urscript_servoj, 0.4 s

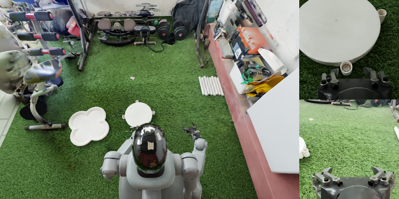R joints -83 79 55 107 -4 -26 -39, 429 -347 233, 80 19 -57, 25 -97 3, 97. L joints 63 -72 1 -92 -50 40 -42, 418 119 76, 49 -1 -87, -2 -100 0, 61. Camera -93 -9 1641, 49 2 -87, 2 -100 -1
servoj([-1.4552, 1.3741, 0.9590, 1.8696, -0.0636, -0.4572, -0.6738]) # right
rq_move(0) # right
servoj([1.1071, -1.2604, 0.0254, -1.6135, -0.8647, 0.6993, -0.7344]) # left
rq_move(95) # left

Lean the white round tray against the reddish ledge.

servoj([1.0181, -1.2343, 0.1021, -1.4285, -0.8861, 0.5796, -0.6451]) # left
